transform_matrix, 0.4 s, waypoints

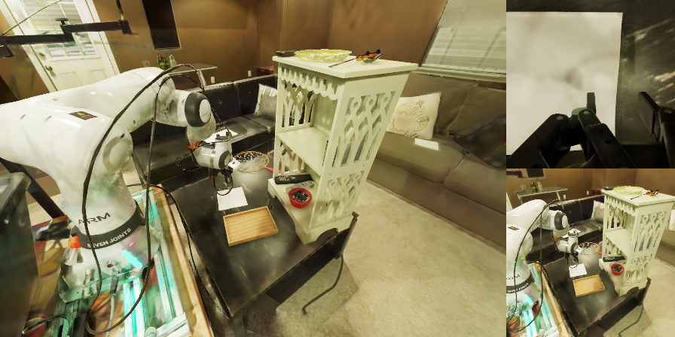R 458 451 43, 3 6 -100, 28 96 6, 42. Camera 138 -424 824, 40 71 -58, 86 -51 -3
matrix: -0.959 0.282 0.028 0.458 0.283 0.957 0.059 0.451 -0.010 0.065 -0.998 0.043; gripper: 0.042

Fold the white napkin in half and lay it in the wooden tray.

matrix: -0.959 0.284 0.015 0.459 0.284 0.958 0.045 0.452 -0.001 0.048 -0.999 0.018; gripper: 0.043
